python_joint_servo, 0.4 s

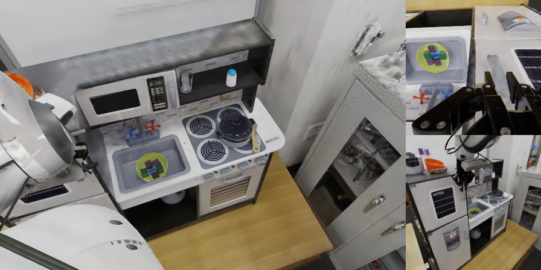R joints 4 15 13 -92 -9 118 24, 671 162 287, 22 -2 -97, 8 100 -1, 21. Camera 224 -4 867, 57 -23 -79, -38 -92 -1
arm.servo_j([0.072, 0.263, 0.219, -1.608, -0.165, 2.051, 0.419])
arm.gripper.move(0.021)

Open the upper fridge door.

arm.servo_j([0.112, 0.147, 0.221, -1.755, -0.184, 2.057, 0.673])
arm.gripper.move(0.000)
